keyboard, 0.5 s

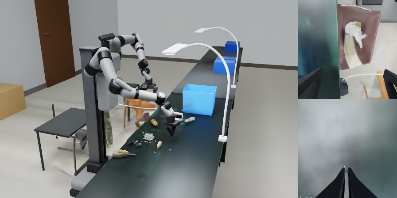R 149 792 1507, 11 99 -3, 80 -11 -58, 5. L 0 687 1976, -1 100 0, -94 -1 34, 89. Camera 833, 0 34 94, 100 0 0

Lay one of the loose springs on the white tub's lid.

R> d8 r32 w56 q10 x5
